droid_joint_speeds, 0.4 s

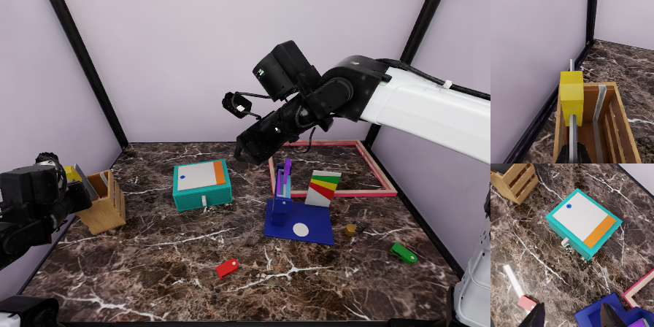R joints 59 107 115 -55 0 0, 288 3 299, 39 55 -74, 81 -58 -1, 45. L joints -4 45 22 -5 -27 -14, 287 455 172, 81 40 -43, 44 -90 -1, 5. Camera -89 1 581, 76 1 -65, 0 -100 -1

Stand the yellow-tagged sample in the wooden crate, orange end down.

[0.00, 0.00, 0.00, 0.00, 0.00, 0.00, 0.50, 0.00, 0.04, -0.10, 0.14, 0.00, 0.00, 1.00]
